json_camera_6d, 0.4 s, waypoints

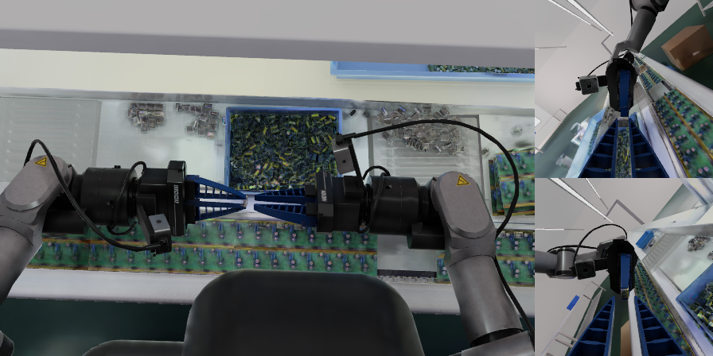R -7 38 998, -100 -4 0, 2 -49 87, 23. L -45 35 999, 100 4 -1, -3 87 49, 12. Camera 1125, 0 -19 -98
{"right": {"position": [-0.007, 0.038, 0.998], "rotation": [0.031, -0.873, -0.487, 0.023, -0.487, 0.873], "gripper": 0.023}, "left": {"position": [-0.045, 0.035, 0.999], "rotation": [-0.025, 0.486, -0.874, -0.033, 0.873, 0.487], "gripper": 0.012}}

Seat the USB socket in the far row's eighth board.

{"right": {"position": [-0.020, 0.038, 0.998], "rotation": [0.031, -0.873, -0.488, 0.020, -0.487, 0.873], "gripper": 0.022}, "left": {"position": [-0.045, 0.035, 0.999], "rotation": [-0.025, 0.485, -0.874, -0.030, 0.874, 0.485], "gripper": 0.007}}
